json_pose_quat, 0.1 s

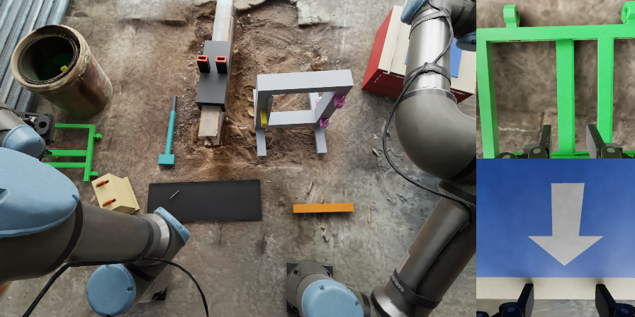R 884 -655 143, 46 -13 -88, 27 96 0, 60. L 364 606 102, -3 18 -98, -99 -13 1, 35. Camera 159 -57 831, 27 6 -96, 8 -100 -4
{"right": {"position": [0.884, -0.655, 0.143], "rotation": [0.244, 0.133, 0.960, -0.032], "gripper": 0.060}, "left": {"position": [0.364, 0.606, 0.102], "rotation": [0.059, -0.749, 0.656, 0.073], "gripper": 0.035}}

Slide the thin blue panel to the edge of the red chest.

{"right": {"position": [0.884, -0.655, 0.140]}, "left": {"position": [0.365, 0.606, 0.101], "gripper": 0.036}}
